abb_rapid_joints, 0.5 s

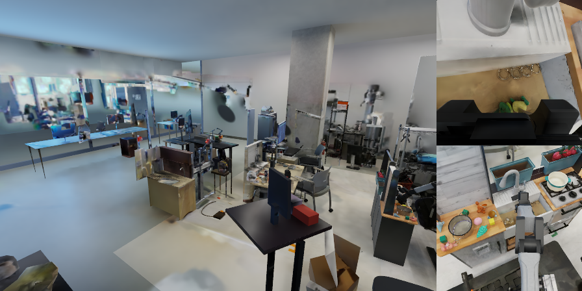R joints -24 182 138 -15 10 -22, 522 -283 96, 40 -37 -84, -17 -93 33, 44. Camera 1027 2990 1475, 56 -79 -25, -81 -58 0
MoveAbsJ [-24.1,181.6,138.0,-14.9,10.1,-21.6], vmax, fine, tool0;
g_MoveTo 43.9;

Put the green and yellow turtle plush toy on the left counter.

MoveAbsJ [-24.1,181.4,137.6,-14.6,9.9,-22.0], vmax, fine, tool0;
g_MoveTo 38.7;
